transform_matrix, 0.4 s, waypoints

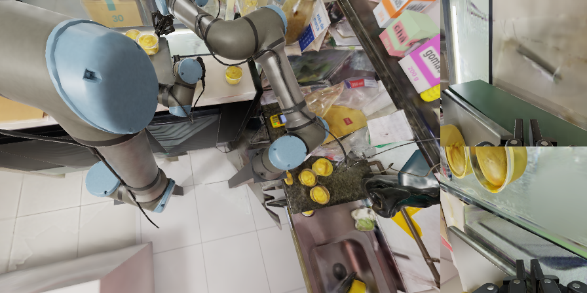R 725 154 103, -36 65 -67, 6 -70 -71, 10. L 490 65 100, 66 20 -72, -73 -7 -68, 9. Camera -113 -3 746, 29 -12 -95, -15 -99 7
right matrix: 0.929 0.057 -0.365 0.725 0.297 -0.701 0.649 0.154 -0.219 -0.711 -0.668 0.103; gripper: 0.010
left matrix: 0.182 -0.727 0.662 0.490 -0.978 -0.066 0.196 0.065 -0.099 -0.684 -0.723 0.100; gripper: 0.009

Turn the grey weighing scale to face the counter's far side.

right matrix: 0.946 0.012 -0.324 0.708 0.235 -0.714 0.659 0.151 -0.223 -0.700 -0.678 0.108
left matrix: 0.122 -0.747 0.653 0.468 -0.987 -0.021 0.161 0.078 -0.107 -0.664 -0.740 0.100; gripper: 0.010
